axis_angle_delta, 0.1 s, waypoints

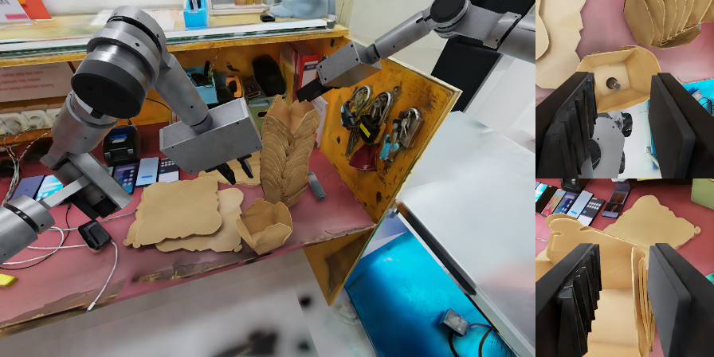R 738 -101 342, 32 68 -66, 69 -65 -33, 27. L 523 56 271, 30 -25 -92, 16 -94 31, 30. Base. Head 0 45. Camera 172 -1 610, 70 0 -71, 0 -100 1

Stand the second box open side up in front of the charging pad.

right position: 0.4 0.2 -1.7; rotation: -0.76 0.01 -0.65 0.2; gripper: 2.5
left position: 0.0 0.0 0.1; rotation: 0.14 -0.76 -0.64 0.1; gripper: 2.9
base: 0.0 0.0 0.0
head: 0.0 -0.2
